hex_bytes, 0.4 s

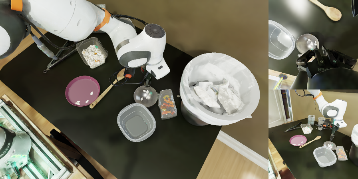R 69 753 422, 0 100 0, 18 0 98, 26. Camera 852, 0 89 45, 100 0 0

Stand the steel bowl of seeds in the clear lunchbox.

7F97F28D5800800800B38
